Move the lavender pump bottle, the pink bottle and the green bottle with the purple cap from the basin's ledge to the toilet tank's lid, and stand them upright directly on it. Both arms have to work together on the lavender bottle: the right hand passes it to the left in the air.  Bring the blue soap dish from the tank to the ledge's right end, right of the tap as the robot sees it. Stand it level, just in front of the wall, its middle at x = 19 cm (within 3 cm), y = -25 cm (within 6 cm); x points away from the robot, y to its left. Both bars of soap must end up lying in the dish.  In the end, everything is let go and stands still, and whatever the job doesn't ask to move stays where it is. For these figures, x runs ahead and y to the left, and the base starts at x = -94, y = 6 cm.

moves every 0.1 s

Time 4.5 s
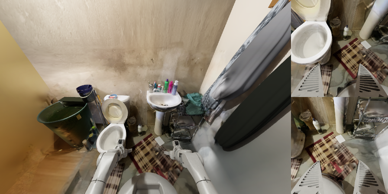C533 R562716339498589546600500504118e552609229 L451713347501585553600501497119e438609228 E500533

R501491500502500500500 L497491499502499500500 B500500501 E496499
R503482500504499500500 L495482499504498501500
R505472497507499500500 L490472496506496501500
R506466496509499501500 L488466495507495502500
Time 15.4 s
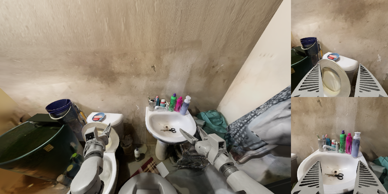C533 R578622336486526596599497515118e561582179 L425616339461531587591502540119e448586182 E500533

B523498500
B523498500
B523497500
B523497500
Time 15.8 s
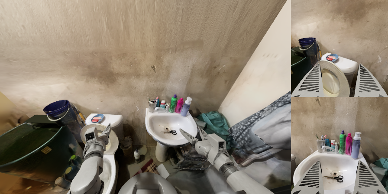C533 R575622335486526595599497516118e558582179 L422617338460531586591502541119e445586181 E500533

B522497500
B522498500
B522498500
B522498500
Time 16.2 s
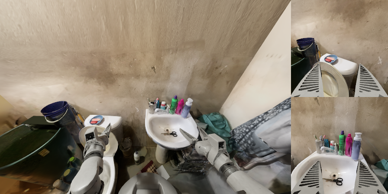C533 R578623335486526596599497515118e561583179 L425618339461531587591502540119e448587182 E500533

B522498500
B522498500
B522498500
B523497500
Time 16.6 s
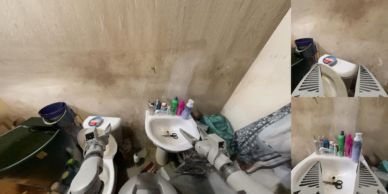C533 R581620336486526595599497515118e564580179 L428614339461531587591502541119e451583182 E500533

B523497500
B518498500
B513498500
B508498500
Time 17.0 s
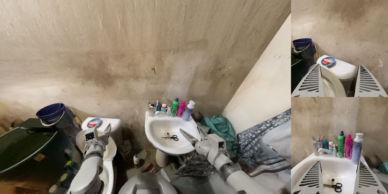C533 R571620337486526596599497515118e554580180 L418615341461531587591502540119e441584184 E500533

hold
hold
hold
hold
R504502506500499500465
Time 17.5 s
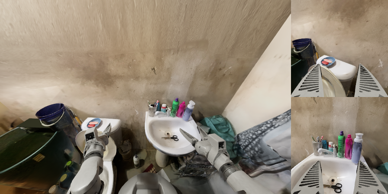C533 R572620337486526596599497515110e555581181 L418615340461531587591502540119e441584184 E500533

R509504511500497500465
R516507520500496500483
R521508526500495500505
R528510535501494500500
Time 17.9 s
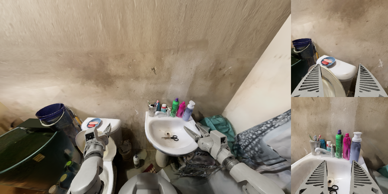C533 R579624345481526594598497521082e563589190 L418615340461531587591502540119e441584184 E500533

R532511541501492500500
R536511545501492500500
R537510546501492499500
R534507542501493499500
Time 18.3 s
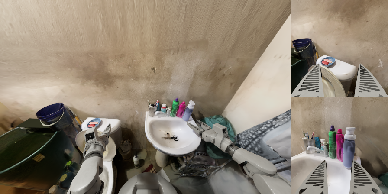C533 R593630360470527592595498532082e577598209 L418615340461531587591502540119e441584184 E500533

R530504537501494500500
R523502529501496500500
R518500523501497500500
R508499513
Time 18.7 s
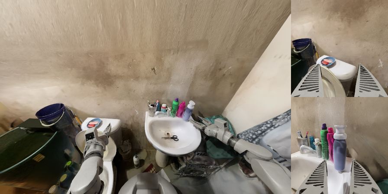C533 R602632370465526590593497537082e585601223 L418615340461531587591502540119e441584184 E500533

R502498506
R498499502
R498499501
R498499501
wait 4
R498502506
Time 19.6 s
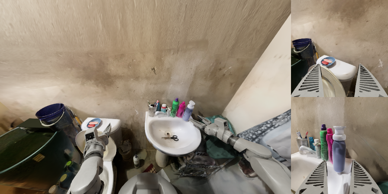C533 R601631371464526590593498537082e585601225 L418615340461531587591502540119e441584184 E500533

R495504511
R494506519
R494507523
R494506526
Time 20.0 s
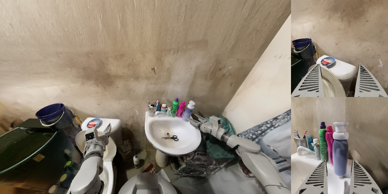C533 R598634378464526590593498538082e585602231 L418615340461531587591502540119e441584184 E500533

R493506527
R495505525
R496504521
R498503516
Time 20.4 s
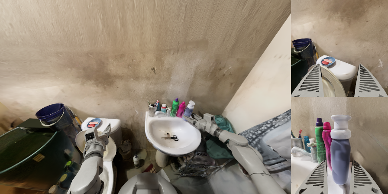C533 R594636386464526590593498538082e583603238 L418615340461531587591502540119e441584184 E500533

R499502511
R501501506500500499495
R502501503500500499495
R502501501500500499490
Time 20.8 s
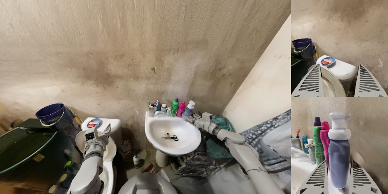C533 R594636389464525590593498538076e583603241 L418615340461531587591502540119e441584184 E500533

R501501500500500499490
R501501499500500499490
R501501499500500499490
R501501500500500499490
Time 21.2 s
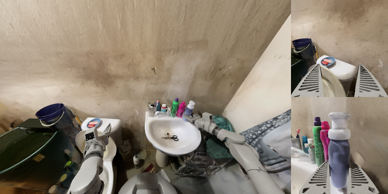C533 R595637389464525590593498538061e583603241 L418615340461531587591502540119e441584184 E500533

R500501500500500499490
R500501500500500500490
R500501499500500500490
R500500500500500500490
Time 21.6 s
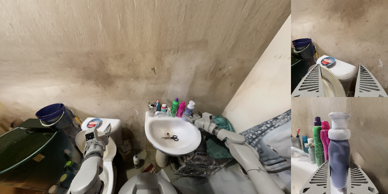C533 R595637389464525590593497538058e583603241 L418615340461531587591502540119e441584184 E500533

R500500500500500500495
R500500500500500500495
R500500500500500500495
R500500500500500500505
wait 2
R502496496 L507500500500503500500
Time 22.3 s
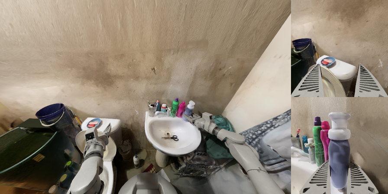C533 R595637389464526590592497538059e583603240 L419615340461531587592502540119e441584184 E500533

R503492492 L515499501500506500500
R508489482 L527497502501510500500
R510487474 L535496503501513500500
R510485463 L546496503501517500500
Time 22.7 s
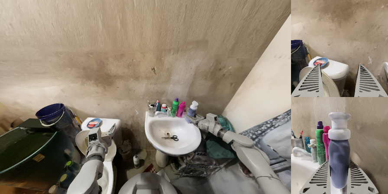C533 R598632381464526590593496538059e585602233 L429614341474530592596502526119e435581182 E500533

R507483456 L554495503501520499500
R478488461499496501500 L563495503501524499473
R450493469499493501500 L566493504502526500473
R433494478500491501500 L568493504502526500489
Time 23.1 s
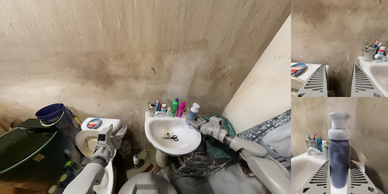C533 R587628368459526587590497544059e583600220 L454612342506528596600500494089e424578182 E500533

R431496483500492501500 L569492505502526500500
R431497485500492500500 L569492505502527500500
R432495486500492500500 L568492505503527501500
R437495487500493500500 L568494505502526501500
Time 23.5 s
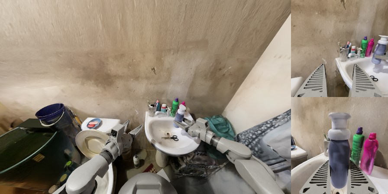C533 R560627363449526582584497554059e579600214 L481609343541526588591500458091e413583193 E500533

R442495488500493501500 L568494506502526500500
R451495490501494501500 L564492506502525500500
R459495492501496500500 L558493506503523501500
R470496494500497500500 L549494506503519501500
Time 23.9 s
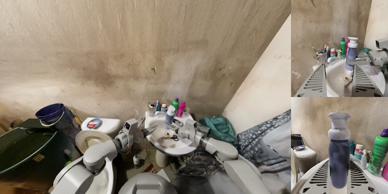C533 R541626359442526577580497560059e576600211 L506607344567524570572501430091e406591213 E500533

R476496495500497500500 L541495506502516501500
R488498498 L530495505501512500500
R496497500 L523496505501510500500
R500497501 L512499502500505500500
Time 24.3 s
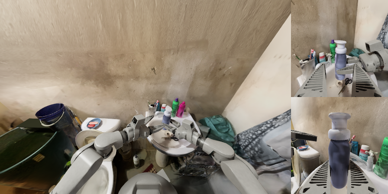C533 R536626358441526576578497562059e575600211 L517605346578522559560502420091e404595227 E500533

R500497501 L503500502
R500497501
R500498501
R500498501
hold
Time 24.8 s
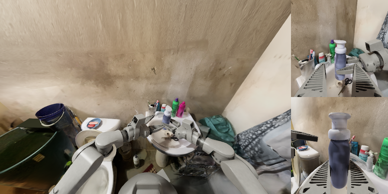C533 R536626358441526576578497562059e576600211 L518605346578523558559502420091e405595229 E500533

hold
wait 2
L507502504
L514505508
L518507516
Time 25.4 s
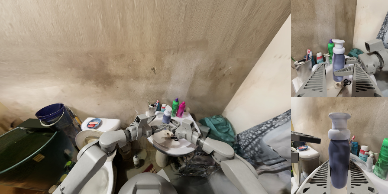C533 R536626358441526576578497562059e576600211 L522607347579523557559501419091e407597232 E500533

L522508521
L524508524
L525508525
L522506523
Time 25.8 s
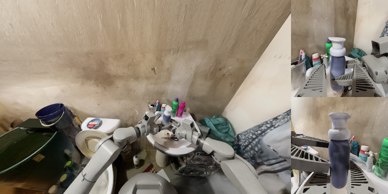C533 R536626358441526576578497562059e576600211 L533611354579523557559501419091e413601242 E500533

L518504521
L512503516
L508502512
L503500507501500501495
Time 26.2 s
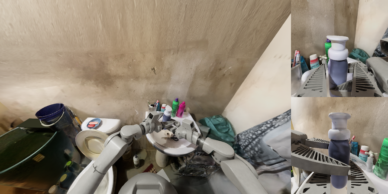C533 R536626358441526576578497562059e576600211 L538612359578523558559501419090e417603248 E500533

L500498505502500501495
L499499502501500500490
L499501501501500500490
L499500501501500500490
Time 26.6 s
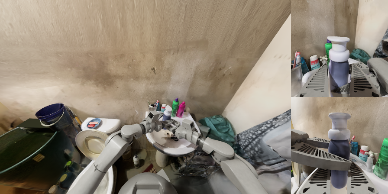C533 R536626358441526576578497562059e576600211 L538612360578523558559502419075e418603249 E500533

L499500500500500500490
L500500500500500500490
L500500500500500500490
L500500499500500500490
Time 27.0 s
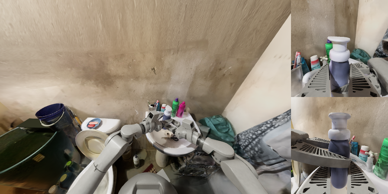C533 R536626358441526576578497562059e576600211 L538612360578523558559502419065e418603249 E500533

L500500499500500500490
L500500500500500500490
L500500500500500500495
L500500500500500500495
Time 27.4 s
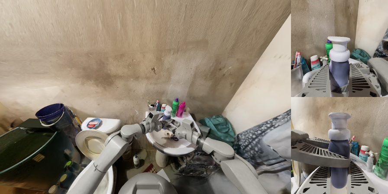C533 R536626358441526576578497562059e576600211 L538612360578523558559502419064e418603249 E500533

L500500500500500500495
L500500500500500500505
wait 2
R500500500500500500536
R500500500500500500536
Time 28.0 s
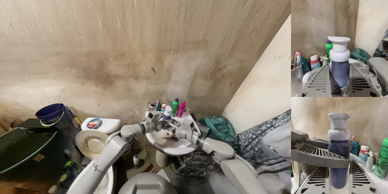C533 R536626358441526576578497562080e576600211 L538612360578523558559502419064e418603249 E500533

R500500500500500500523
hold
hold
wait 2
R505498493
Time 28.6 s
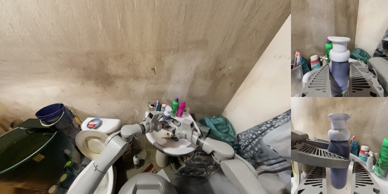C533 R537625358441526576579497562092e576599210 L538612360578523558559502419064e418603249 E500533

R511496486
R516495475
R519494469
R526493462499501501500
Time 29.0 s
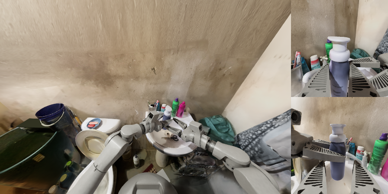C533 R545621350441525577579496561092e577595203 L538612360578523558559502419064e417603249 E500533

R532493458499503501500
R543498459499508500500 L494500499500499500500
R551501462498512500500 L488500499500498500500
R556503467498515501500 L477500498500496500500
